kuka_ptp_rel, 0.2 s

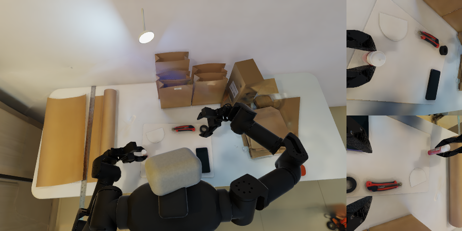R joints -55 -63 69 -106 -27 26 55, 421 -163 163, 0 58 -82, 100 0 0, 92. L joints 21 30 -1 -127 -22 31 -73, 302 162 88, 17 -62 -77, -96 -26 0, 28. Camera 19 -11 1317, 39 -1 -92, -6 -100 -2

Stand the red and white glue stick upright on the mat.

L: PTP_REL {A1 -0.01, A2 -0.21, A3 -0.48, A4 2.10, A5 0.12, A6 -1.85, A7 1.18}
L: GRIP(0.0)
